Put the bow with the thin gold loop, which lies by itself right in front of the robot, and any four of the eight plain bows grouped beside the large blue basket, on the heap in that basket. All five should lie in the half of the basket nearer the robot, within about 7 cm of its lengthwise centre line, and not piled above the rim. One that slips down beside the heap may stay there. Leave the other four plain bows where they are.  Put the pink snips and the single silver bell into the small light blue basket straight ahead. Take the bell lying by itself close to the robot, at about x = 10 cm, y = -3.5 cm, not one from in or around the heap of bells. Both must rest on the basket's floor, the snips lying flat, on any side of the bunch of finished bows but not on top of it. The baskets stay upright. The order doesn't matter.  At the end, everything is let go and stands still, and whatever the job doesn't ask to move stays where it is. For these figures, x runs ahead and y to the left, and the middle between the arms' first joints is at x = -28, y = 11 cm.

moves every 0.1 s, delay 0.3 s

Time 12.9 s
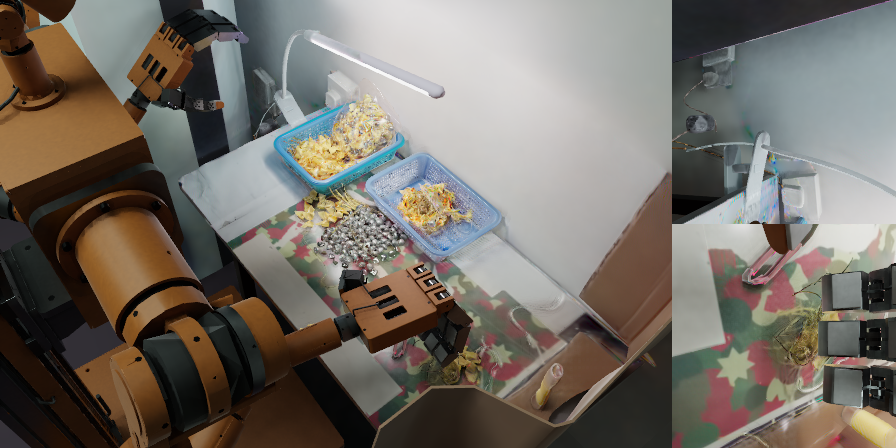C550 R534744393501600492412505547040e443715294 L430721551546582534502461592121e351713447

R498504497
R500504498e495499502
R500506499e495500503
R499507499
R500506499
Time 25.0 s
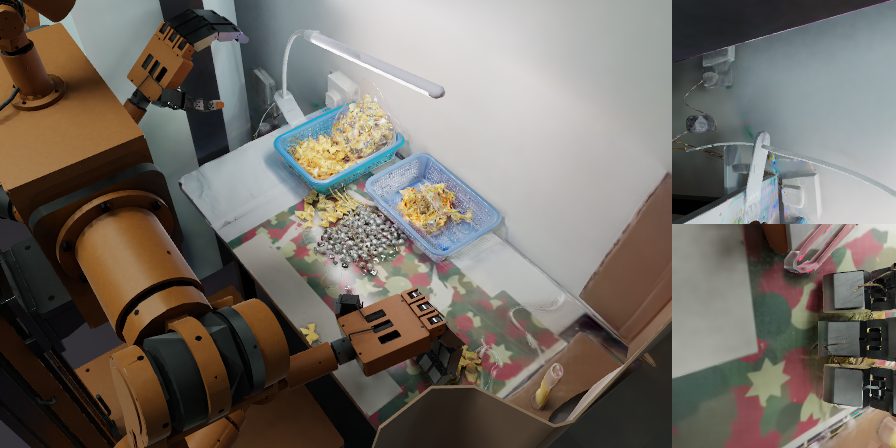C550 R533758390501600491412506547040e439714295 L430721551546582534502461592121e351713447

R500503499
R500502499
hold
hold
hold
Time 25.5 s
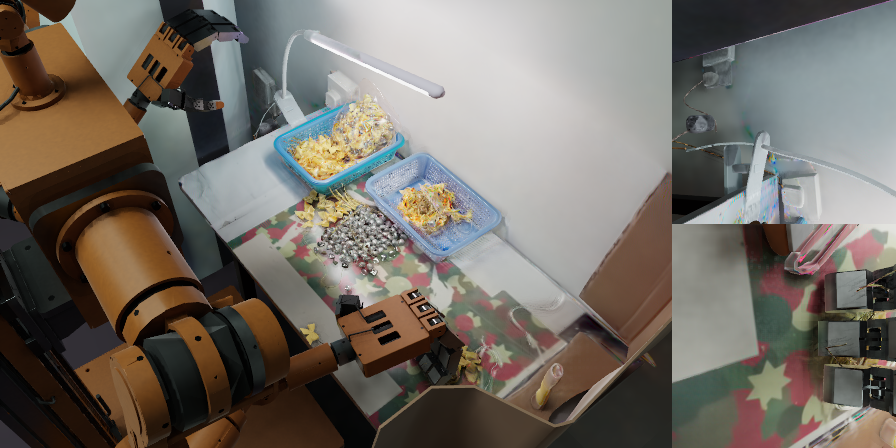C550 R533758391502600491412506547040e440714295 L430721551546582534502461592121e351713447

R500499498
R499497497
R499499498
R500502499
R500502500
R500502500
R500503499500499501494
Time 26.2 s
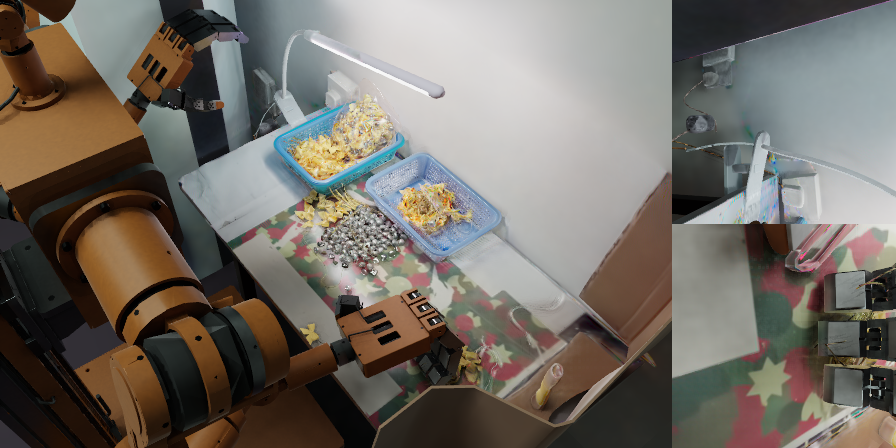C550 R533758390502600491412506547040e439714294 L430721551546582534502461592121e351713447

R500503499500499501494
R500503500499500500495
R500503500499500500492
R500501499
R500502499500500500494
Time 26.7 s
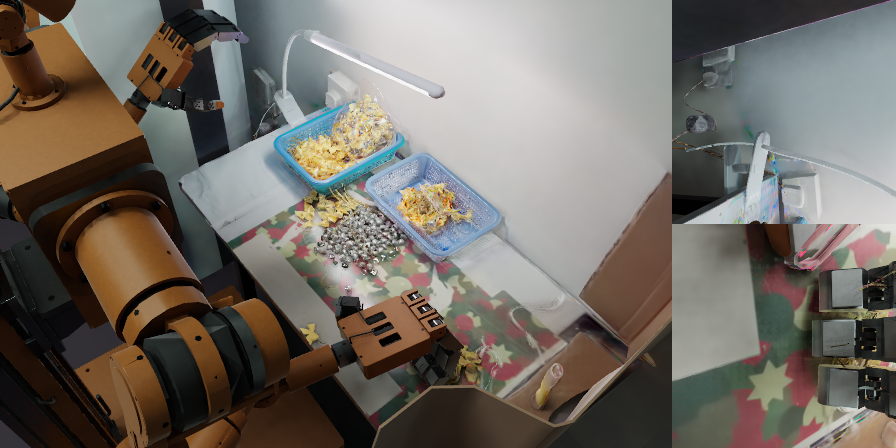C550 R533759390501600492411505546026e440714294 L430721551546582534502461592121e351713447

R500503499499500500494
R500503499
R500502499499500500493
R500500498500500499494
R501501498
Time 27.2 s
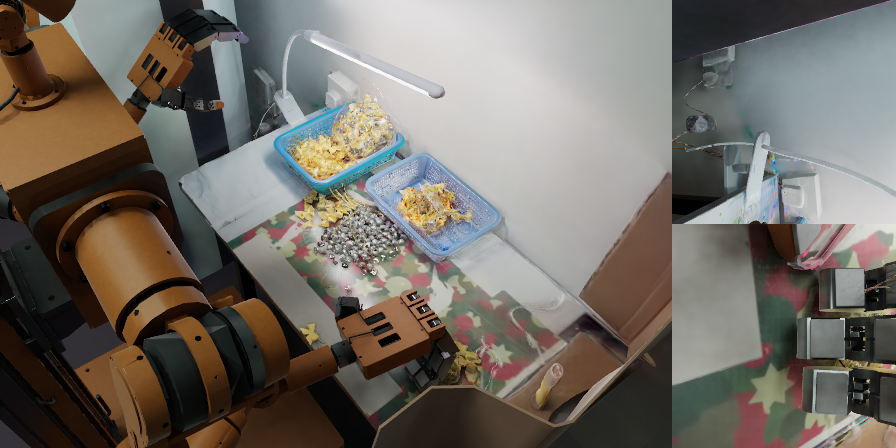C550 R533760390501600492411505546020e440714294 L430721551546582534502461592121e351713447

hold
hold
hold
hold
hold
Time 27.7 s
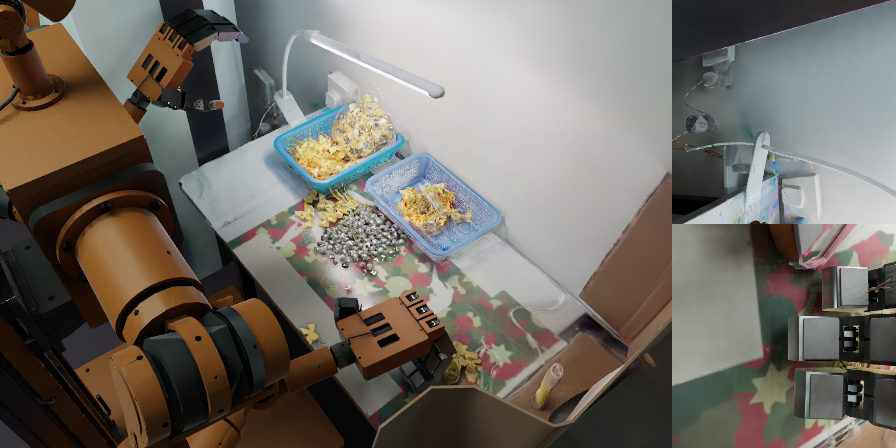C550 R532760390501600492411505546013e440714294 L430721551546582534502461592121e351713447

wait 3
R500498499499501500523
R500496500498502500523
R500495501499501500507
R500496502
R500499501500500500495
R500502501500500500493
hold
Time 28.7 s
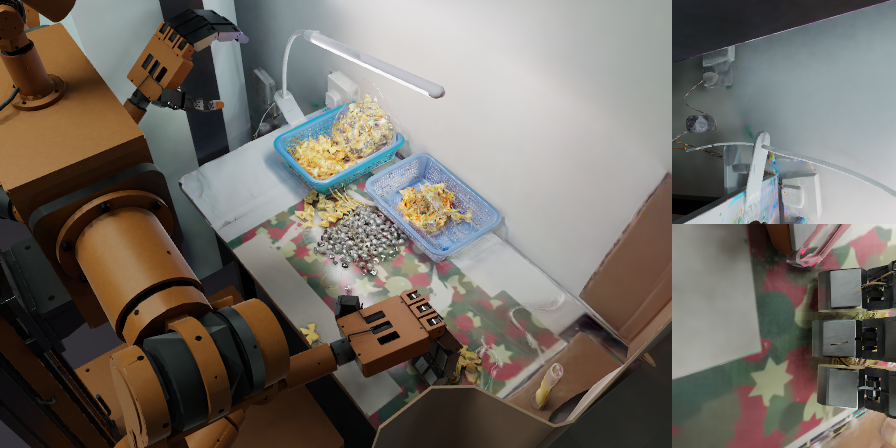C550 R533758390502599490412506547036e439714295 L430721551546582534502461592121e351713447

R500502500500500500493
R500502499500500500494
hold
R500502500500500500493
R500502500500500500495
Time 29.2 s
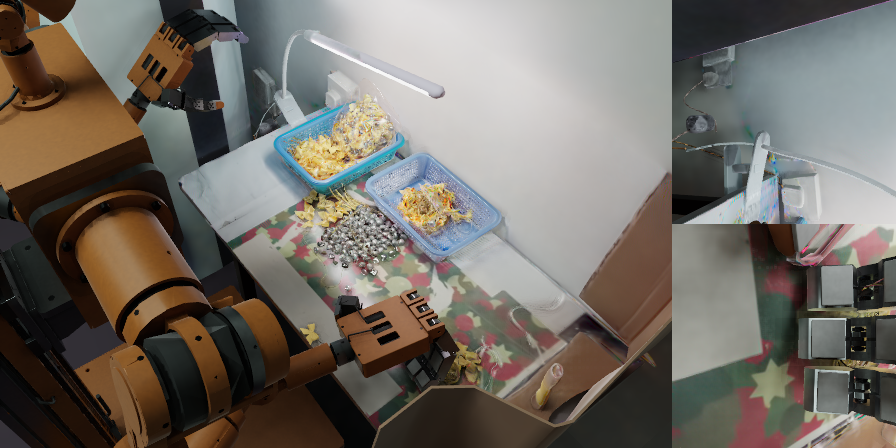C550 R533759390501600490412506547023e439714295 L430721551546582534502461592121e351713447

hold
hold
hold
hold
hold
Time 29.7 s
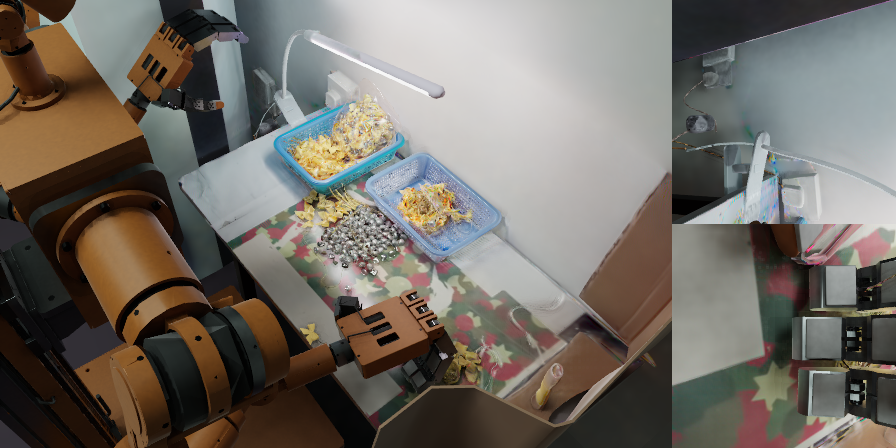C550 R532759390501600491412505547016e439714295 L430721551546582534502461592121e351713447

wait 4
R500499500500500500522
R500498500500499500522
R500494502500499500508
R501491503
R499494503
R498498503
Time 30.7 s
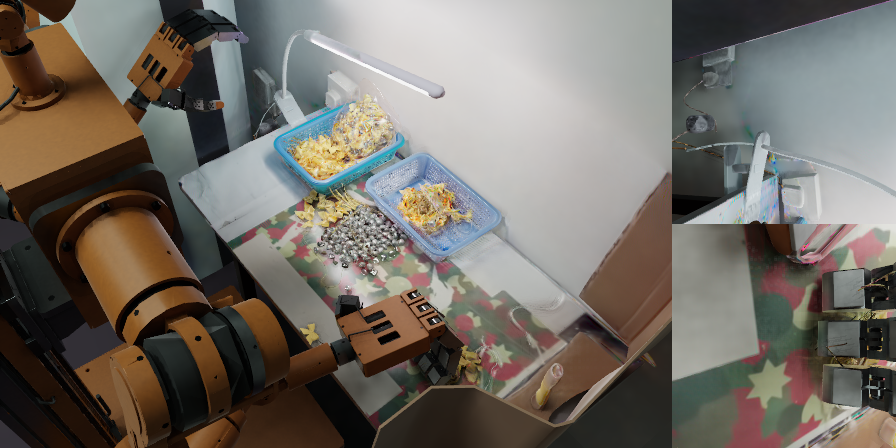C550 R533758390502599490412506547038e439714295 L430721551546582534502461592121e351713447

R499499502
R499499502
R499501501
R500502500
R500502500
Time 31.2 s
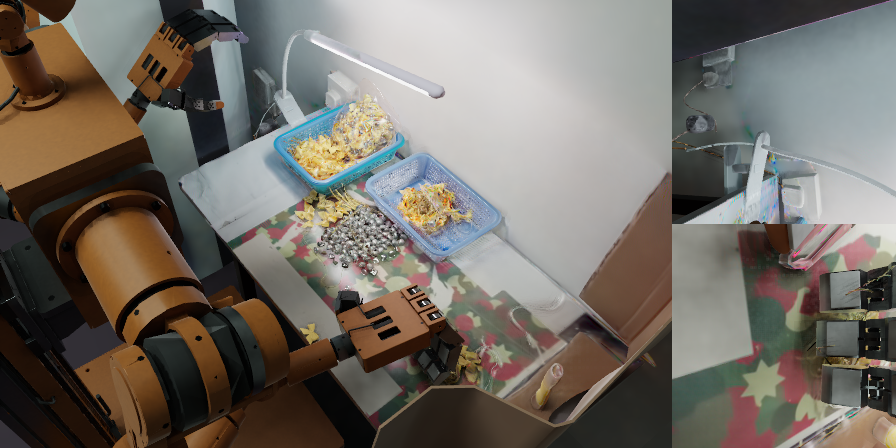C550 R533756391502600490412506547039e438714296 L430721551546582534502461592121e351713447

R500502500
R500503500
R500503500
hold
R500502500
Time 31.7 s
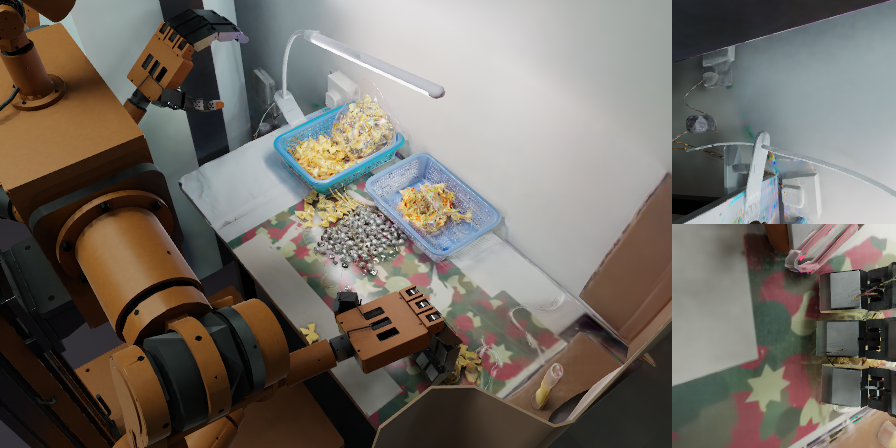C550 R532758391501600490412506547039e438714296 L430721551546582534502461592121e351713447

hold
hold
hold
hold
R500497501
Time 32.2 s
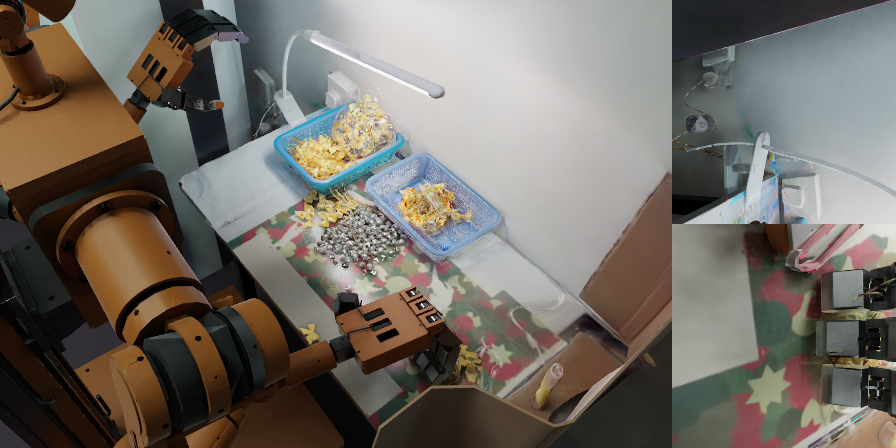C550 R532758391501600491412506547039e439714296 L430721551546582534502461592121e351713447

R500495503
R500498503
R500501501
R500502500
R500502500
hold
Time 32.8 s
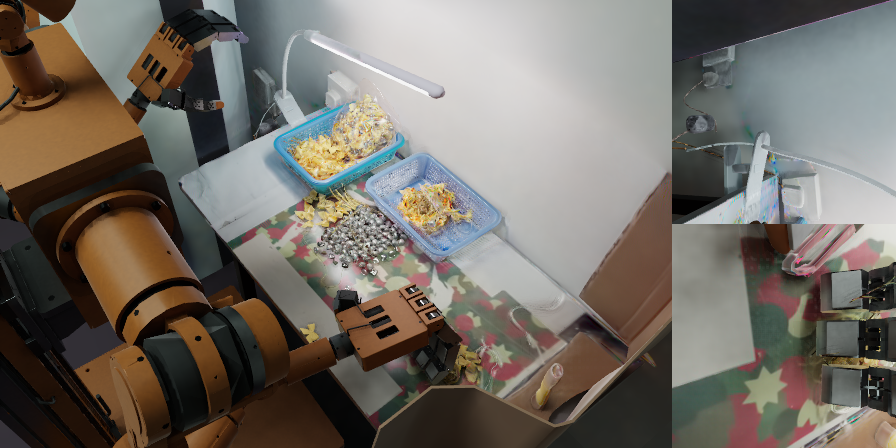C550 R532758392501599490412506547039e438714296 L430721551546582534502461592121e351713447

R500501500500501501492
R500502500500501501492
R500502501
R500502500500500500491
R500502499500500500493
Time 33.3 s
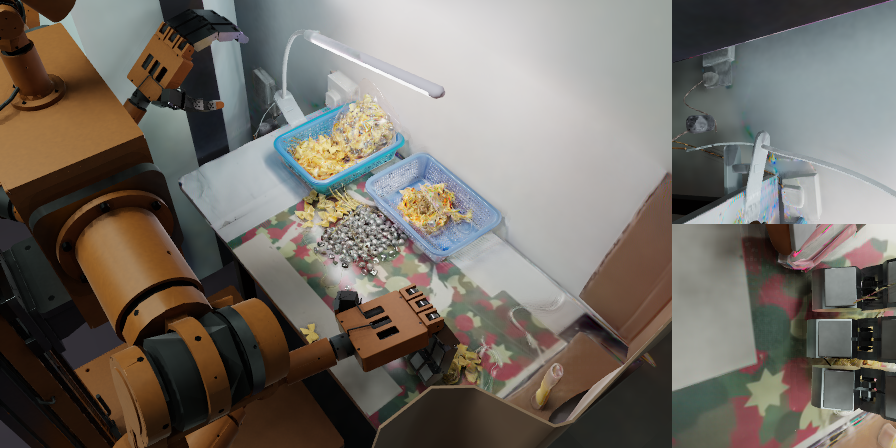C550 R532759392501599490412505547031e438714297 L430721551546582534502461592121e351713447

hold
R501502500500500500490
R500502500500500500492
hold
hold
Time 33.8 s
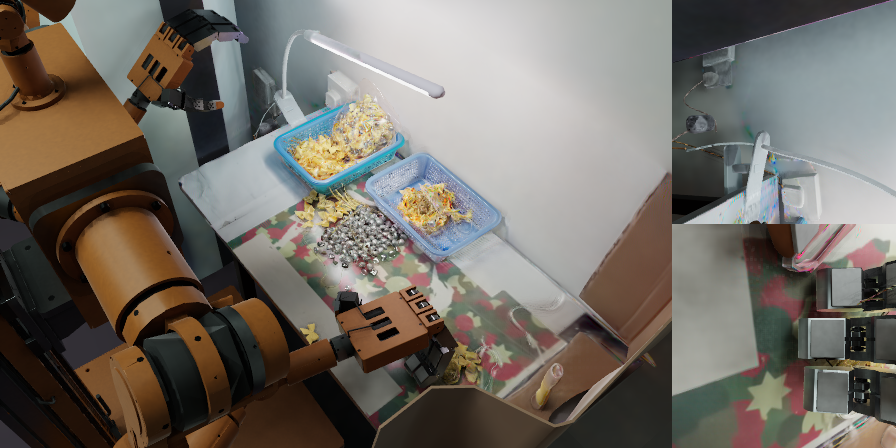C550 R532759393500600491412505547013e439714297 L430721551546582534502461592121e351713447

hold
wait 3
R500499500
R500498500500500499500
R500496500
R501494500
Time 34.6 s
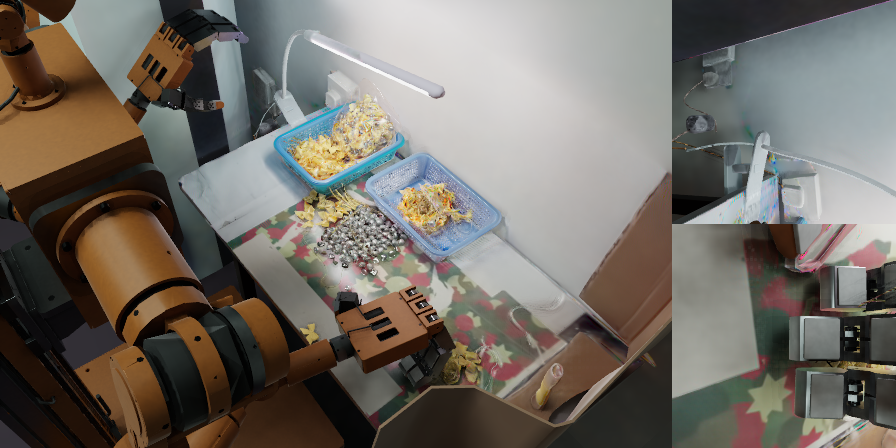C550 R532759392501600491412505547014e439714297 L430721551546582534502461592121e351713447

R500492500
R500490500
R500488500
R500486501
R499492501
